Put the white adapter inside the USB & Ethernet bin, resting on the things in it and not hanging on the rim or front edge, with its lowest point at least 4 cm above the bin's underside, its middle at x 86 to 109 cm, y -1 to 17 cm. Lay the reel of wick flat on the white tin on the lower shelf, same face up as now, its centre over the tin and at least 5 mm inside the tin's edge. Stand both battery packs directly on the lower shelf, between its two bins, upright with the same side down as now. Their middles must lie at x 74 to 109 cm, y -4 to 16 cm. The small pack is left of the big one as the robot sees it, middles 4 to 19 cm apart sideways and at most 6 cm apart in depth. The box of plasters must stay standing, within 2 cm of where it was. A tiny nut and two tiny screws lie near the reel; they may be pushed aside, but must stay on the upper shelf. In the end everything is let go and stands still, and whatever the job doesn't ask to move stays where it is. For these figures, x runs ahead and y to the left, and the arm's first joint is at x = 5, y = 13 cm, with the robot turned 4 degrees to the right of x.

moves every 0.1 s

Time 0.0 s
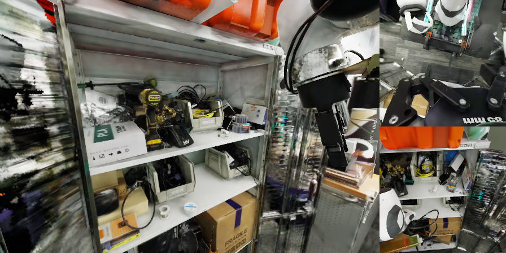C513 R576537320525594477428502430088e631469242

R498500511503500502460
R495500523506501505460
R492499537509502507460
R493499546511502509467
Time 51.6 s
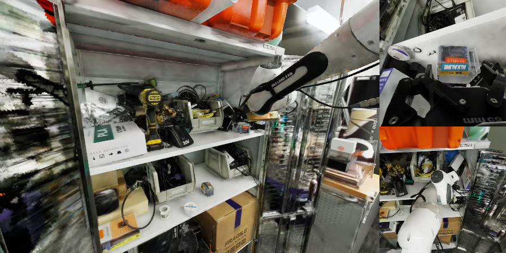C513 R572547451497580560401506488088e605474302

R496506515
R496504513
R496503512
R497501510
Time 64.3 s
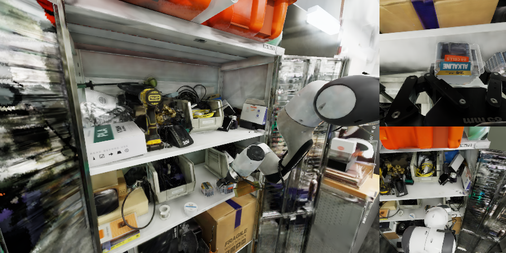C513 R548628437482580558407506463076e598506335

R501501500500500499514
R501501499500500500512
R501501499500500500512
R501502498500500500506
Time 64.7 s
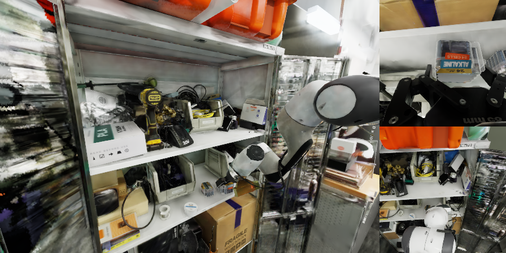C513 R548628438482579558407506463088e598506335

R501503497
R501503497
R500503497
R500503497
R501503497
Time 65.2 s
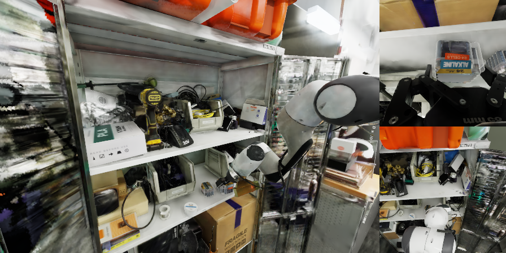C513 R548628438482579558407506463088e598506335

R501503497
R501502498
R503492493
R504482487
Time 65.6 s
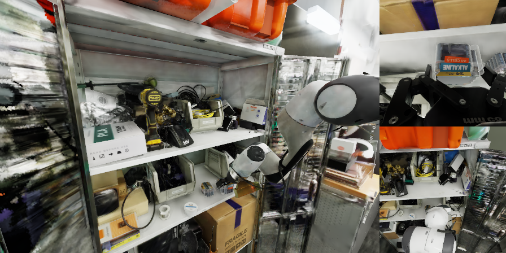C513 R549628437482580558407506463088e599505334

R507470479
R510459473
R516452469501506499500
R522449467502511498500
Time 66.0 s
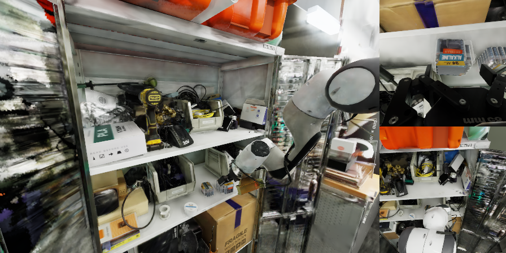C513 R550620432483579558407506464088e600497329

R527449466503518497500
R529450465503523497500
R530451463503526497500
R532452463503527497500
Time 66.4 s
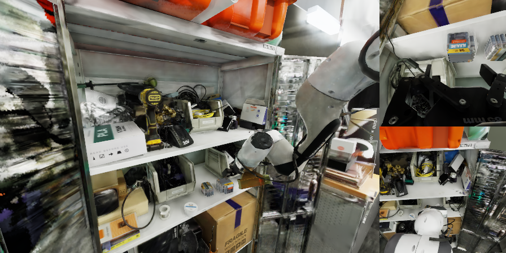C513 R557609426495578563402508482088e602486319

R534450465504527497500
R535447467504527498500
R536442472504527499479
R536438476505527500479
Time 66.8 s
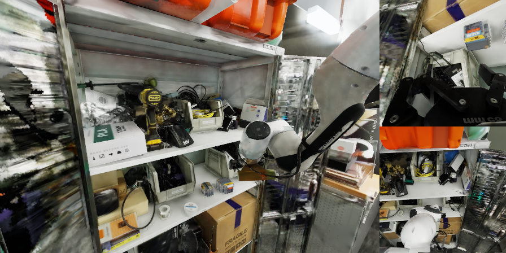C513 R566595420515574565401511510085e603476305

R535433483505525500482
R535430489505524501492
R533428496505521502500
R531428501505519502500
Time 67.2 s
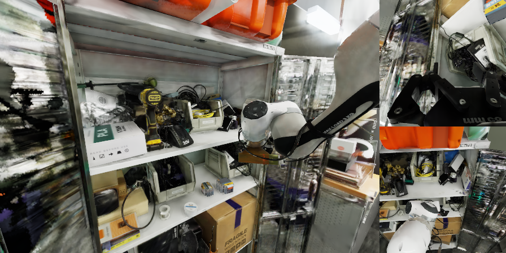C513 R578572418534569564409509539066e608469291

R529429505505518502500
R527429509505518503500
R525431515504517503500
R523433521504517503500
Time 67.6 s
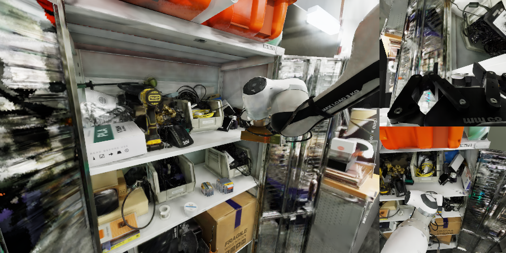C513 R587554421544565562417504555066e611467284

R517449531502513503500
R511465540501509503500
R506480545500507502500
R502493539499504502500
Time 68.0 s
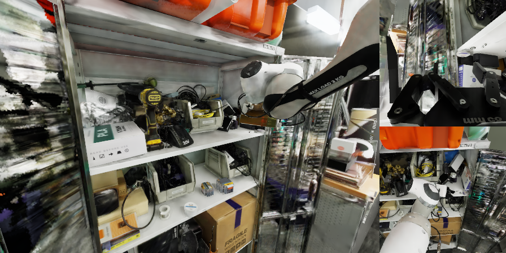C513 R593538430551562559425499566066e610468287

R498501537498502501500
R496504534497501501500
R495504531497500501500
R495503528497500502500
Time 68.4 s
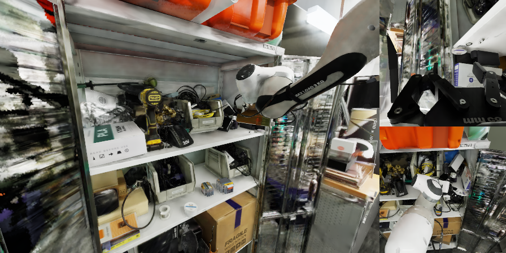C513 R593539438553562558426499568066e607470294

R495502525497500502500
R496501521497499501500
R496501516497499501500
R497501514497499501500
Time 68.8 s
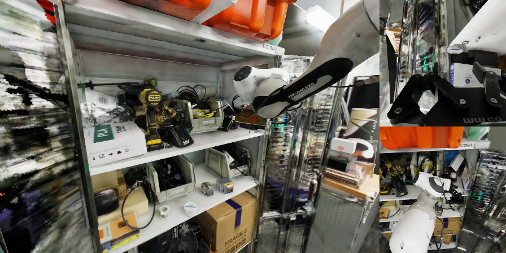C513 R593540442553562558426499568066e606472298

R497501514497499501500
R497501515
R497501515
R497501513
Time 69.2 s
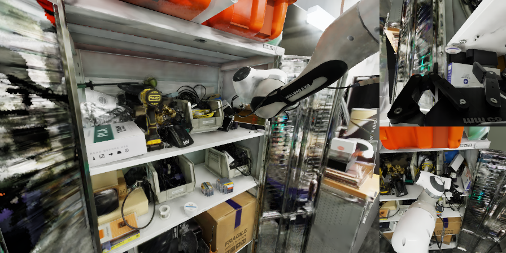C513 R593540444553562558426500568066e605473300

R497501510
R497501507
R497500506
R497500505
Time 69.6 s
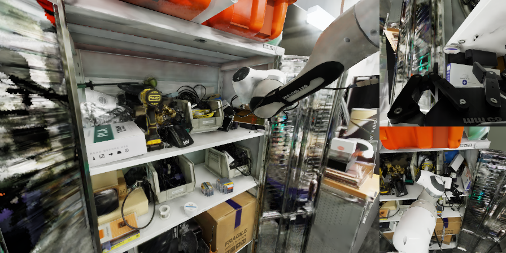C513 R593540446552563557426500568066e605474302

R497499505
R497500503
R497500502
R498501500
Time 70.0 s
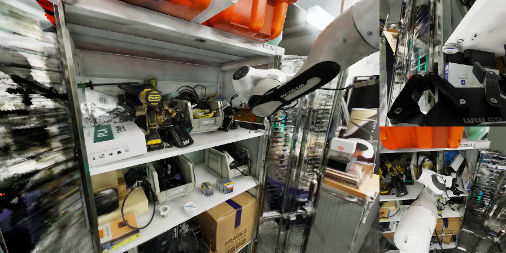C513 R592540447552564556426500567066e605474303

hold
hold
hold
hold
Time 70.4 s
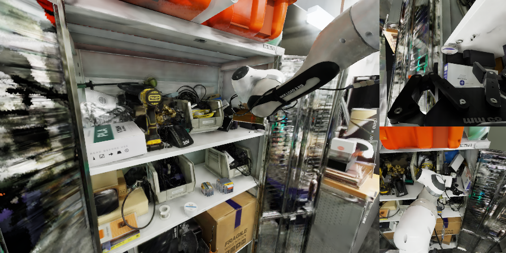C513 R592540447552564557426501567066e604475303

hold
R502506502
R504512504
R506519508
R507525511
R507527514
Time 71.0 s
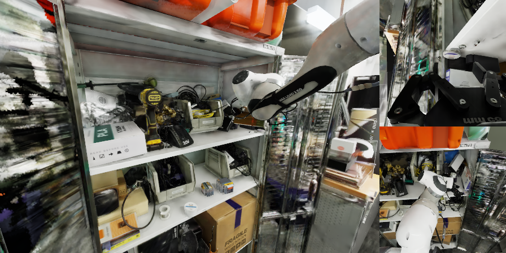C513 R594544448552565555426502567066e604475304

R507526515
R505518513503500501500
R505511513504500501500
R506507514504500501500
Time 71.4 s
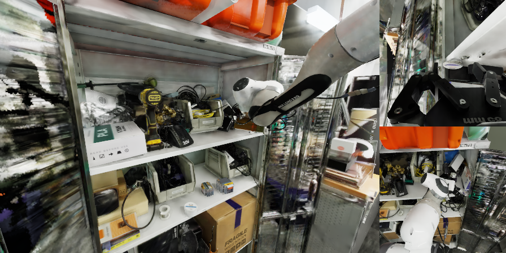C513 R595551450552566554427502568066e603477308

R508505514504499501500
R509504514504499501500
R507503512503499500500
R507503512503499500500
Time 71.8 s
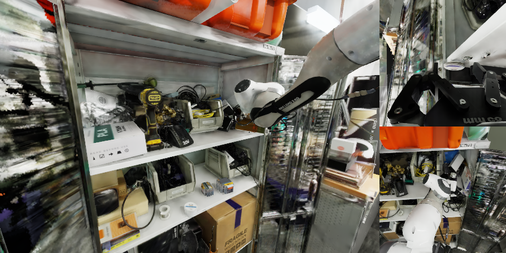C513 R597553452552566554427502568066e603478309

R506502512503499500500
R506502512503499500500
R507502512503499500500
R507502512503499500500
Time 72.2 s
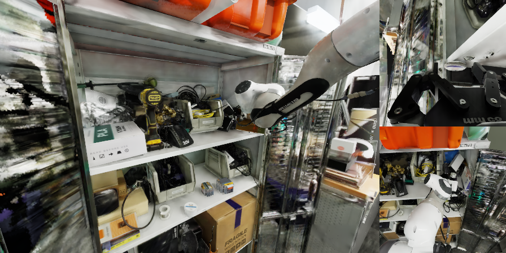C513 R599553453553566554427502568066e603479310

R506502511503499500500
R504501509503498500500
R502501508503498500500
R502500507503498501500
